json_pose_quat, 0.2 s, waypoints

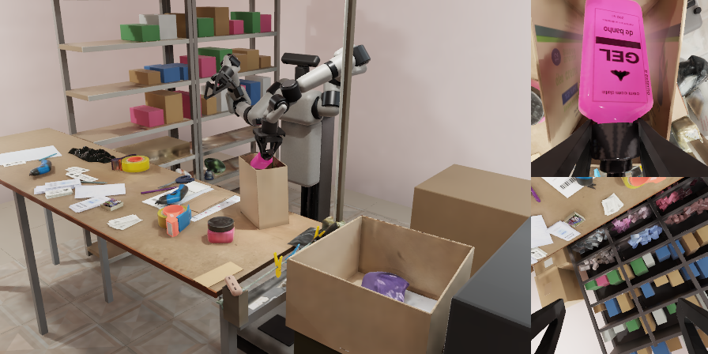R 278 -239 420, 78 2 -63, 27 89 38, 90. L 356 139 263, -7 -17 -98, -91 40 0, 34. Camera 1629 1280 800, -70 -63 -34, -67 74 0
{"right": {"position": [0.278, -0.239, 0.420], "rotation": [0.418, 0.210, 0.877, 0.114], "gripper": 0.090}, "left": {"position": [0.356, 0.139, 0.263], "rotation": [0.074, 0.543, -0.835, 0.051], "gripper": 0.034}}

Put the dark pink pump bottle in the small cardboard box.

{"left": {"position": [0.355, 0.139, 0.226], "rotation": [0.075, 0.540, -0.837, 0.046], "gripper": 0.024}}
